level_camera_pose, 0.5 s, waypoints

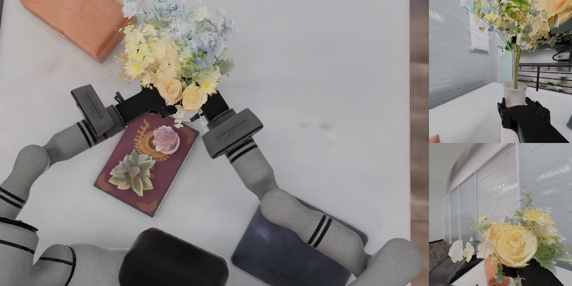R -60 986 338, -53 1 85, 85 2 53, 53. L -78 1146 327, 84 18 52, 53 0 -85, 64. Camera 1344, 0 98 18, 100 0 0
R485746334447501585585502553053 L481786332584518552553500415064

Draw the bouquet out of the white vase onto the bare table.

R485718335447500585585500553012 L480786331584518552553500415055
